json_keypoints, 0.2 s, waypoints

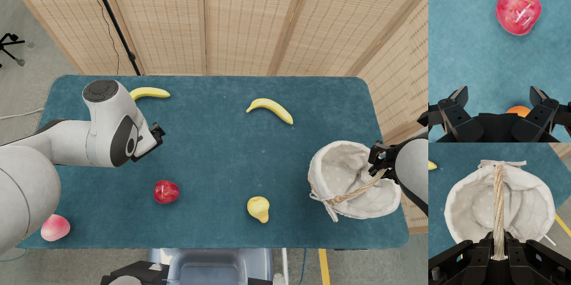R 424 -364 321, 0 0 -100, -60 -80 0, 7. L 461 255 137, -2 -3 -100, -72 69 -1, 84. Camera 238 12 851, 36 4 -93, 14 -99 1
{"right": {"points": [424.5, -364.0, 441.3, 432.5, -352.9, 321.4, 416.5, -374.4, 321.3]}, "left": {"points": [463.5, 259.4, 256.7, 423.0, 291.7, 136.6, 498.2, 219.2, 137.1]}}

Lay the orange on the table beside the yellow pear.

{"right": {"points": [424.4, -363.8, 441.5, 430.3, -355.6, 321.5, 418.4, -371.6, 321.4]}, "left": {"points": [493.3, 337.2, 246.0, 456.3, 374.3, 125.9, 529.3, 298.9, 126.0]}}
